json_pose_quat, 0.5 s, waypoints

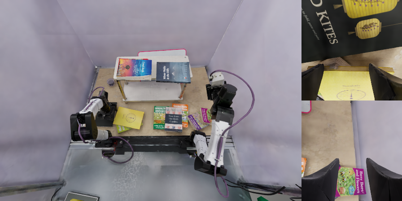R 241 -387 336, 90 -24 -37, -6 -90 43, 45. L 205 297 42, 5 5 -100, 97 -22 3, 77. Camera -176 -3 952, 49 1 -87, 0 -100 -1
{"right": {"position": [0.241, -0.387, 0.336], "rotation": [0.202, 0.822, 0.092, 0.525], "gripper": 0.045}, "left": {"position": [0.205, 0.297, 0.042], "rotation": [0.005, -0.781, -0.624, -0.034], "gripper": 0.077}}

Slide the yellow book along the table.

{"right": {"position": [0.241, -0.387, 0.335], "gripper": 0.044}, "left": {"position": [0.178, 0.243, 0.040], "rotation": [0.016, -0.749, -0.663, -0.015], "gripper": 0.078}}
